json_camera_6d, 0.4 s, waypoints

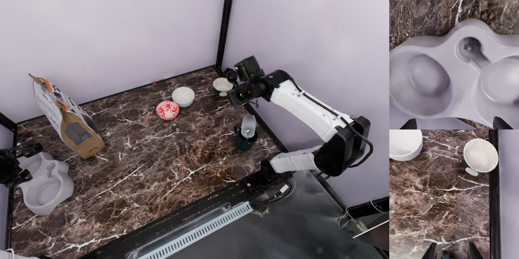R 162 -135 778, -19 -2 98, 87 -47 15, 33. L -632 152 684, -10 38 92, 76 63 -18, 79. Camera 779, 1 -55 -83
{"right": {"position": [0.162, -0.135, 0.778], "rotation": [-0.459, -0.882, -0.109, 0.869, -0.471, 0.153], "gripper": 0.033}, "left": {"position": [-0.632, 0.152, 0.684], "rotation": [0.644, -0.678, 0.354, 0.759, 0.627, -0.179], "gripper": 0.079}}

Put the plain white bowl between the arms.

{"right": {"position": [0.049, -0.231, 0.876], "rotation": [-0.542, -0.830, -0.135, 0.715, -0.539, 0.445], "gripper": 0.034}, "left": {"position": [-0.632, 0.152, 0.684], "rotation": [0.644, -0.679, 0.353, 0.759, 0.626, -0.179], "gripper": 0.079}}
